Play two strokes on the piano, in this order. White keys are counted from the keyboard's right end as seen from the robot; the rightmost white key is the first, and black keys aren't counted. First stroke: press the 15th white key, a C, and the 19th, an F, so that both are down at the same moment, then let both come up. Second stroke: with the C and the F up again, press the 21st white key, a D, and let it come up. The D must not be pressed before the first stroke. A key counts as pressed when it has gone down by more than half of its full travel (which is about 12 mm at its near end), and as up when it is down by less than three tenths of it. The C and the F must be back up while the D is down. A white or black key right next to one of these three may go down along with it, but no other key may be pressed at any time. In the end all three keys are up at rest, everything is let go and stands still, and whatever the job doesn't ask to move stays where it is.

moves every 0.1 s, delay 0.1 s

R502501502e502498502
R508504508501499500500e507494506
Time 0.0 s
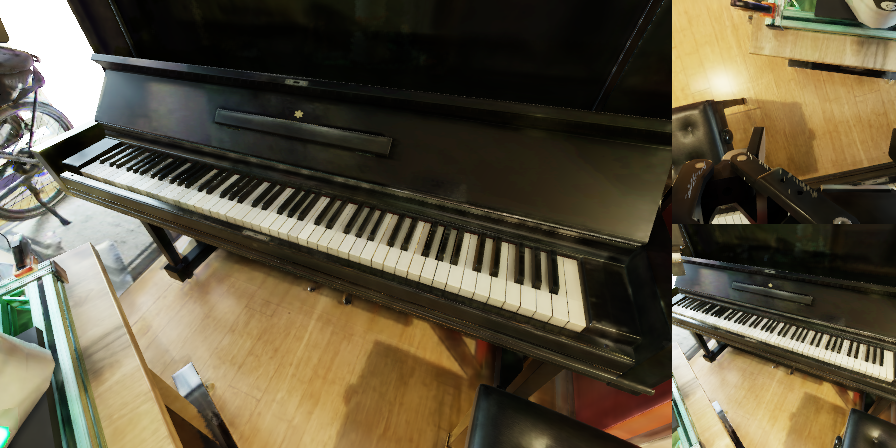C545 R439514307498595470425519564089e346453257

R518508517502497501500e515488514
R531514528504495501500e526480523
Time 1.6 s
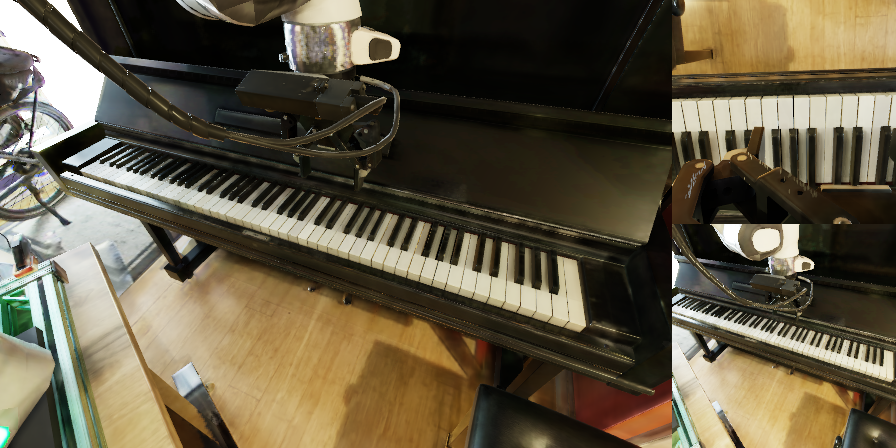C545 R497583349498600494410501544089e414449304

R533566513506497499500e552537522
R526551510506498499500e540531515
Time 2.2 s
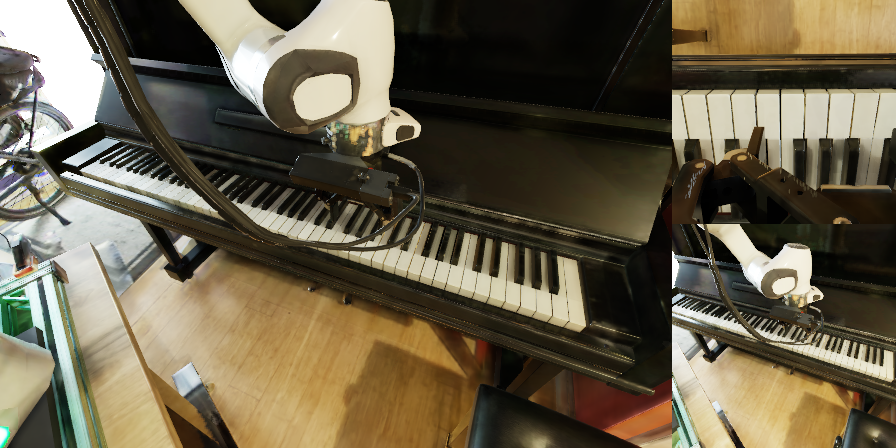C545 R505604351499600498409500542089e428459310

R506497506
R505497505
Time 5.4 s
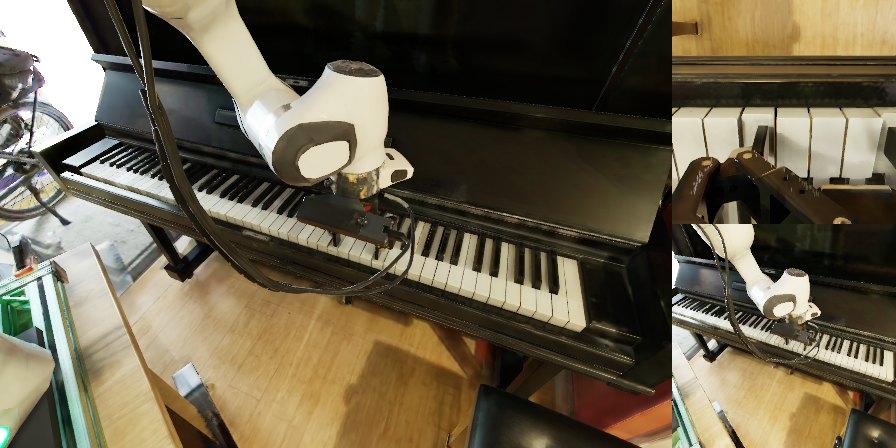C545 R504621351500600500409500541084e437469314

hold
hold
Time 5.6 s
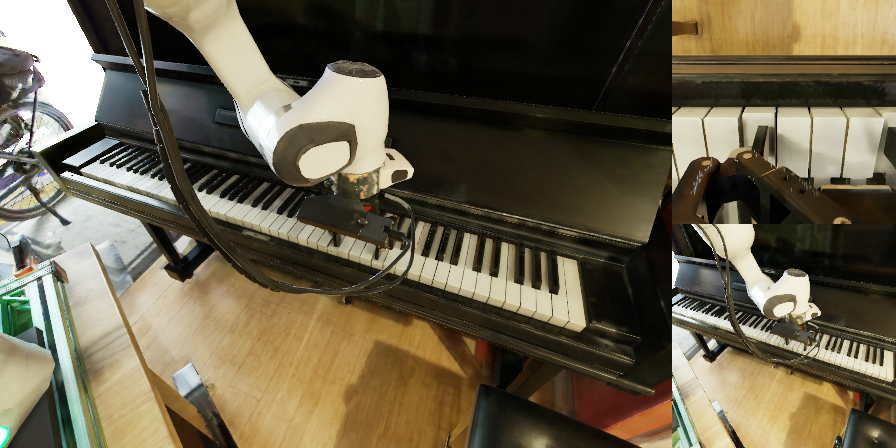C545 R504621351500600500409500541084e437469314

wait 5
R500502499
R500503499
R500503499
R500503499
R500502499
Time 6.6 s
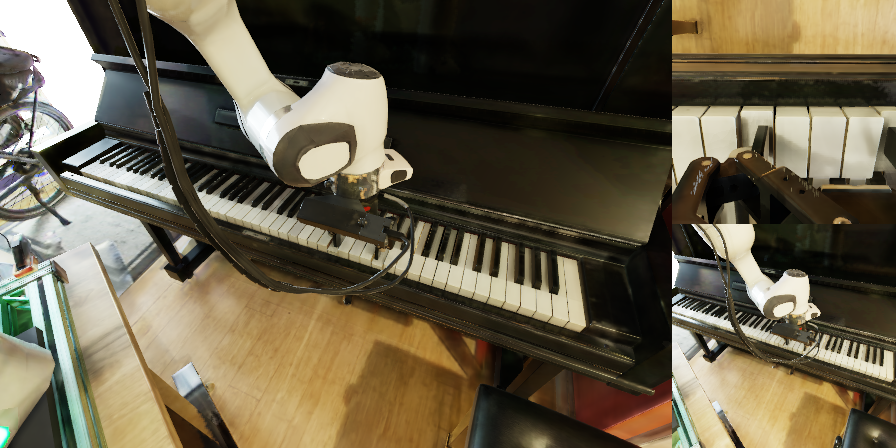C545 R504622352500600500409500541084e437469315

hold
hold
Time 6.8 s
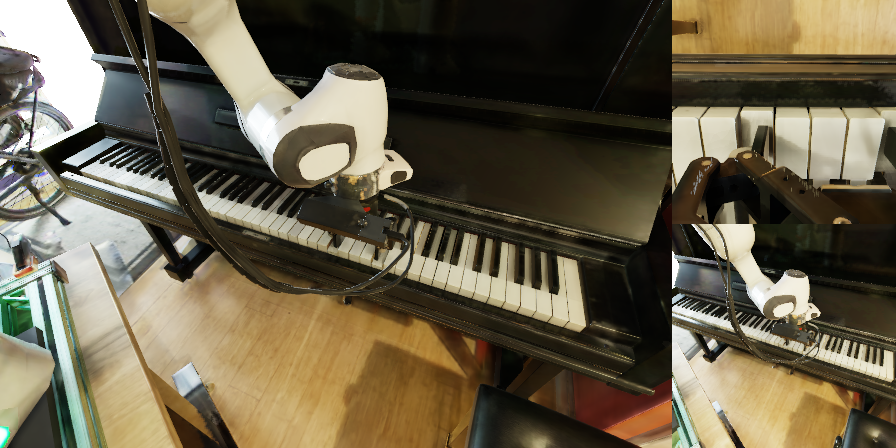C545 R504622351500600500409500541084e438470315

hold
R500483499
R500465499
R489456504
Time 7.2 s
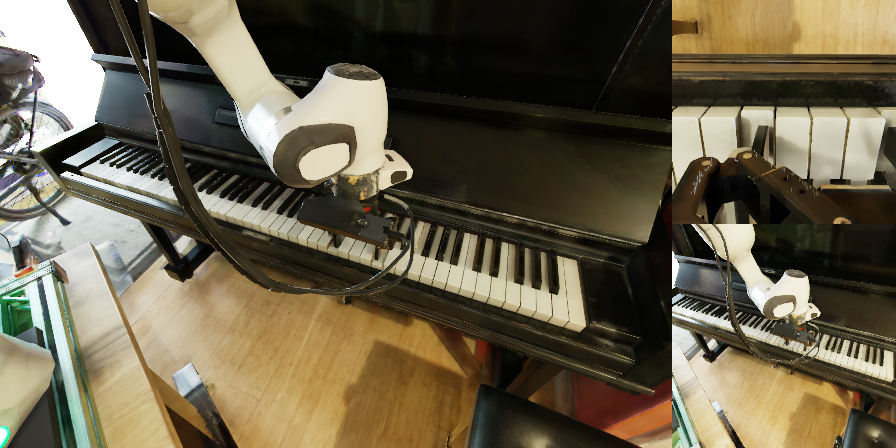C545 R504622352500600500409500541084e437469315

R477451507
R461460511499500502460
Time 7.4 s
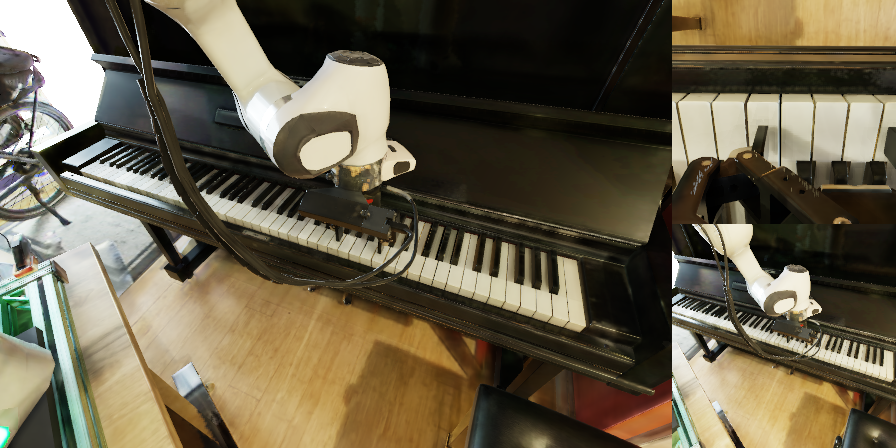C545 R505617353501600501409501541084e435467314

R449470512499500502460
R443478512499500502460
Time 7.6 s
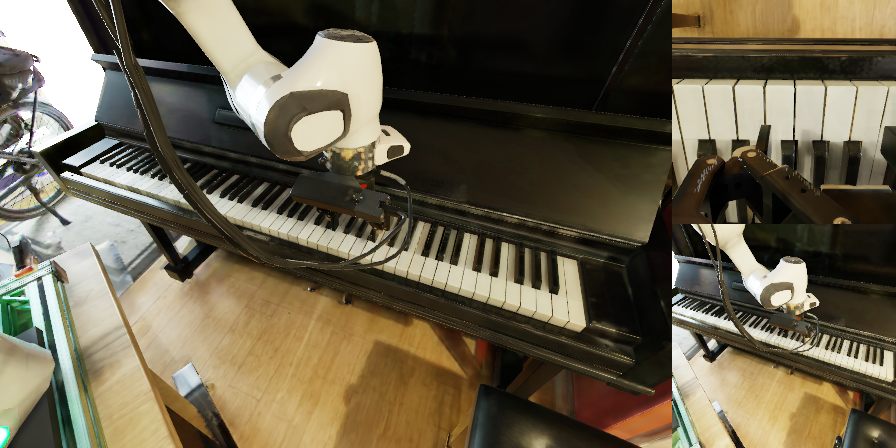C545 R502612356501600501409501541075e432463314

R443488512499501502460
R448493510499501501460
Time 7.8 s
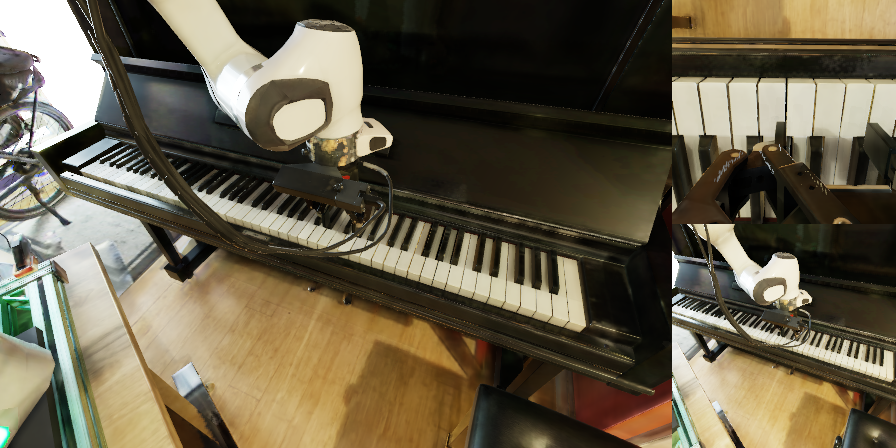C545 R492611359500600500409500541050e427460315

R458496508500500500460
R472502503500500500460
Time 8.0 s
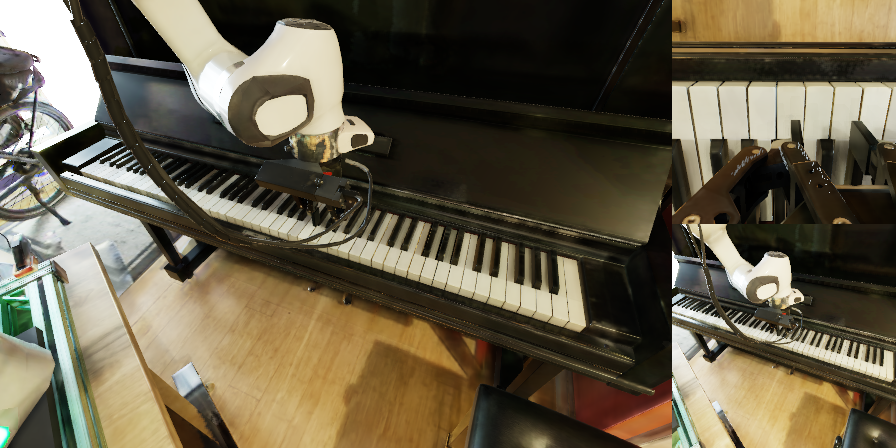C545 R487611361499600500409499541035e425459316

R484506498500500499470
R492509495500500499480
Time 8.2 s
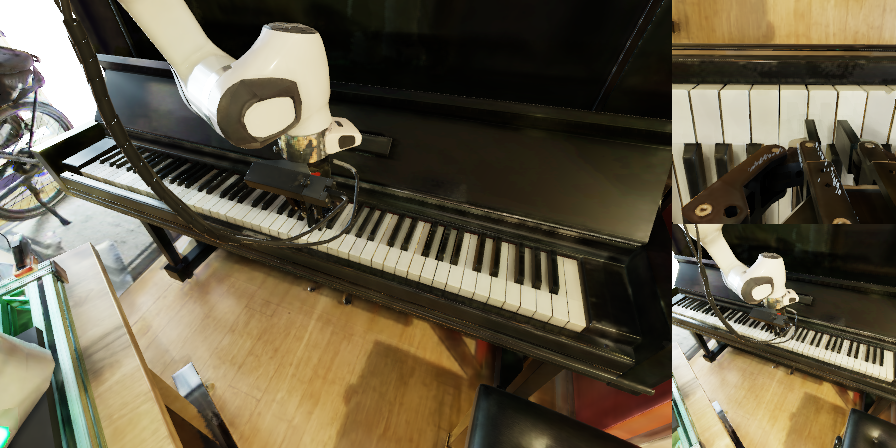C545 R483612363499600500409499541015e424459317

R496507495500500499491
R498508496
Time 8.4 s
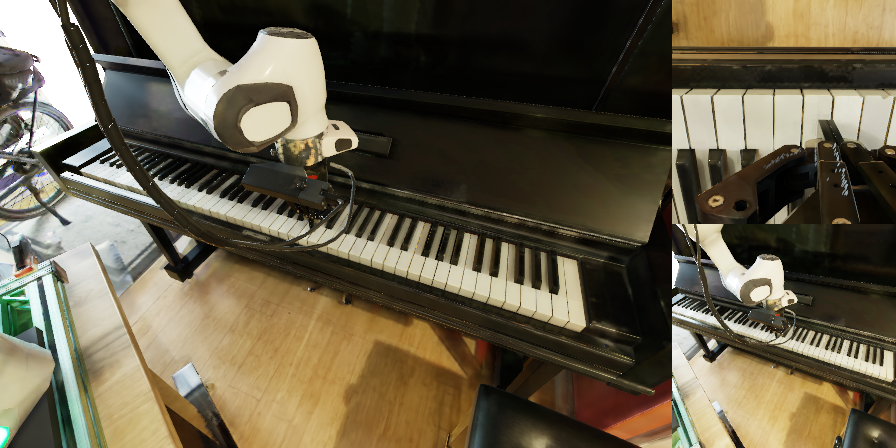C545 R482614362499600500409499541000e425460317

R499507497
R500507497
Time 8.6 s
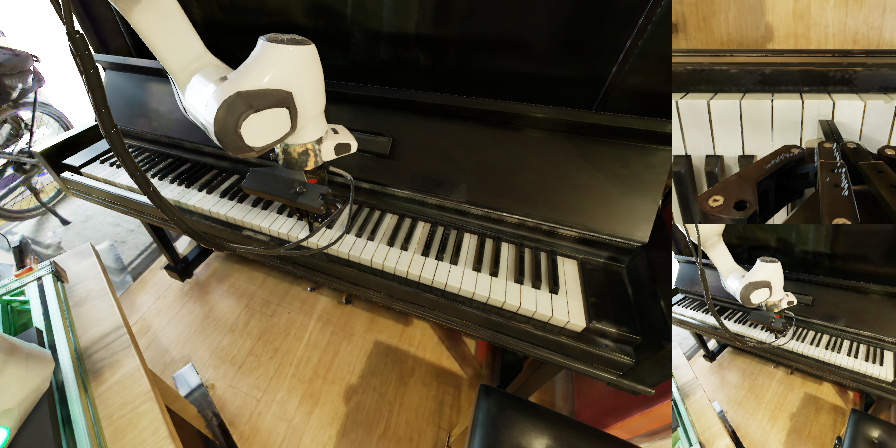C545 R482615362499600500409499541000e425460318

R501505497
R502506497
